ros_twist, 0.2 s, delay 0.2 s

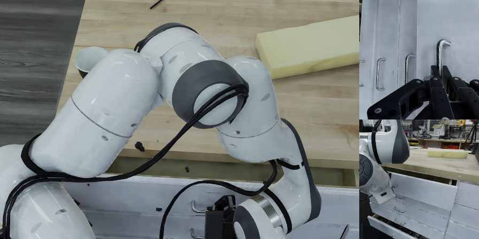R 378 -93 60, 27 75 -61, 56 39 73, 9. Camera -206 -460 1298, 48 39 -79, 63 -78 0

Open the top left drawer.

twist: {linear: {x: -0.053, y: -0.038, z: 0.000}, angular: {x: 0.00, y: 0.00, z: 0.00}}
gripper: {position: 0.000}
